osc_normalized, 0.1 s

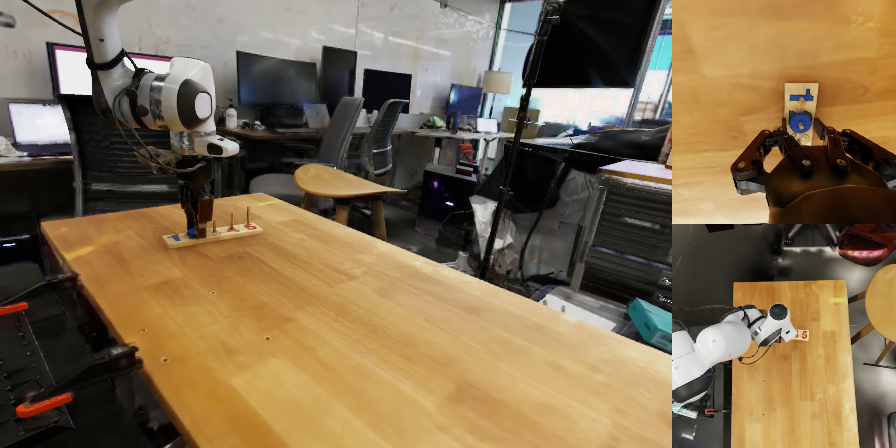R 473 283 24, 0 0 -100, 9 100 0, 52. Camera 126 -507 334, 66 68 -32, 73 -68 8

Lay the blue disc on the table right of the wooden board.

[0.000, 0.000, 0.003, 0.000, 0.000, 0.000, 0.76]
